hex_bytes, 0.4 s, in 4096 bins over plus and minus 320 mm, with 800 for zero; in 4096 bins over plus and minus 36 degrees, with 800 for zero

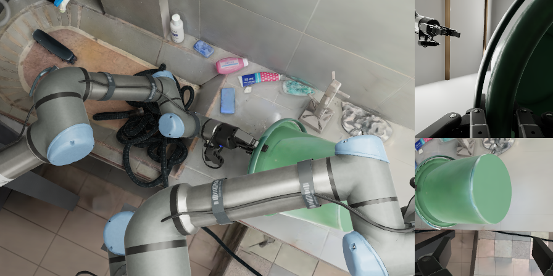R 396 940 87, 5 97 25, 90 6 -42, 87. L 197 1274 308, 74 -51 -44, 44 86 -26, 25. Camera 1535, 2 97 26, 100 -2 0

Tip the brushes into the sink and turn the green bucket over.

80080080080080080001B8027FB77A7EA802801FEE
